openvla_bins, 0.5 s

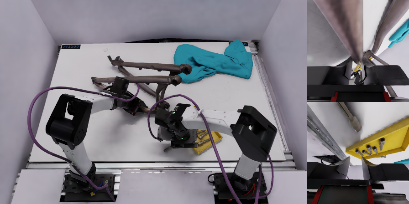R 173 167 937, 24 47 85, 5 -88 47, 41. L -49 31 1056, 46 13 88, 50 -85 -14, 28. Camera 953, -2 -51 -86

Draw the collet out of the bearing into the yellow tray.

116 128 120 145 165 188 123 128 128 128 128 128 128 0
